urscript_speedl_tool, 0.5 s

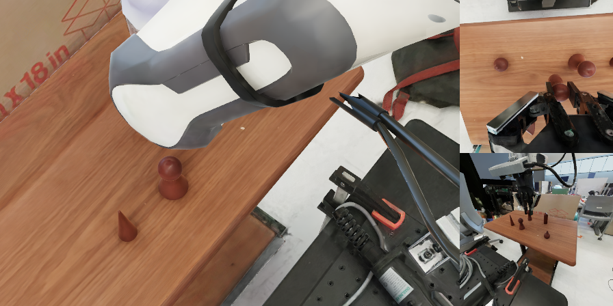R -49 719 402, 3 100 2, -66 3 -75, 28. Camera 831, 0 90 43, 100 0 0

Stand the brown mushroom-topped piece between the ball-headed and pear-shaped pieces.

speedl(in_tool([0.020, -0.038, 0.069, 0.00, -0.01, 0.00]), a=5)
rq_move(255)
